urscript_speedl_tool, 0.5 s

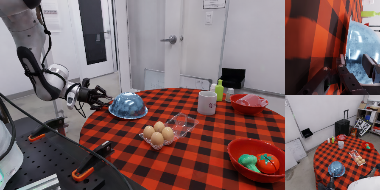R -177 372 881, 94 34 2, 34 -94 1, 35. Camera 416, -1 36 93, 100 3 0

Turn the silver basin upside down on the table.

speedl(in_tool([0.000, -0.001, 0.001, 0.00, 0.00, 0.00]), a=5)
rq_move(151)
